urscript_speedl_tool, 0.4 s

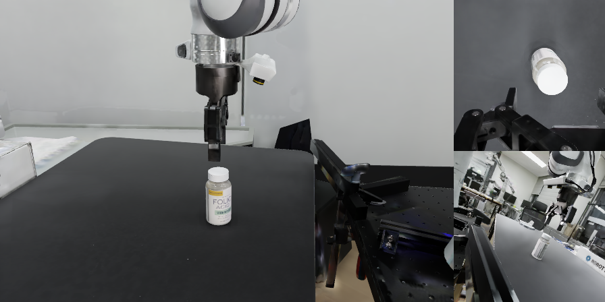R -17 264 677, 1 100 -1, -9 0 -100, 88. Camera 409, 0 36 93, 100 0 0

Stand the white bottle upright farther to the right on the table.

speedl(in_tool([-0.001, 0.001, 0.002, 0.00, 0.00, 0.00]), a=5)
rq_move(1)
